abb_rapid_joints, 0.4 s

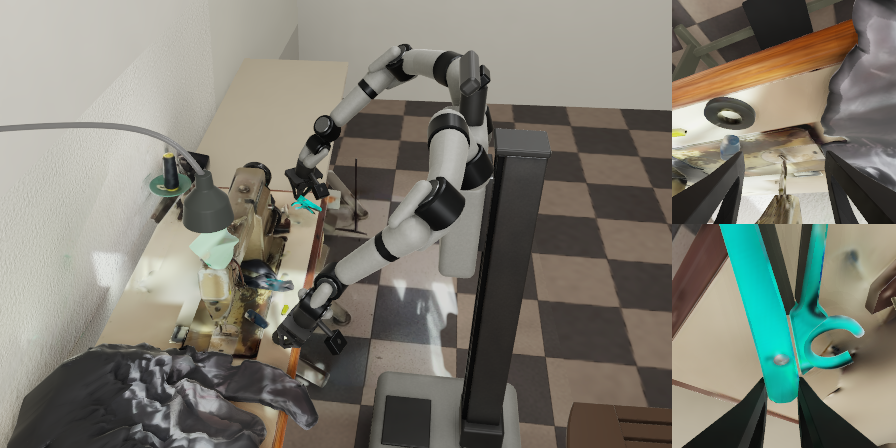R joints -72 48 -96 -81 -25 -3 -41, 463 -275 52, 23 -12 -96, 70 71 8, 19. L joints -59 81 -86 -96 -108 -16 12, 359 377 82, 43 -19 -88, 34 94 -4, 51. Camera 79 1577 1237, 12 -82 -56, -99 -14 0
T_ROB_R: MoveAbsJ [-72.5,47.5,-96.2,-80.8,-25.3,-3.2,-41.3], vmax, fine, tool0;
T_ROB_R: g_MoveTo 19.2;
T_ROB_L: MoveAbsJ [-59.2,81.4,-86.1,-96.4,-108.3,-16.3,11.5], vmax, fine, tool0;
T_ROB_L: g_MoveTo 50.7;

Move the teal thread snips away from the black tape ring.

T_ROB_R: MoveAbsJ [-69.3,47.3,-92.8,-71.6,-28.0,-11.3,-37.8], vmax, fine, tool0;
T_ROB_R: g_MoveTo 0.0;
T_ROB_L: g_MoveTo 51.9;
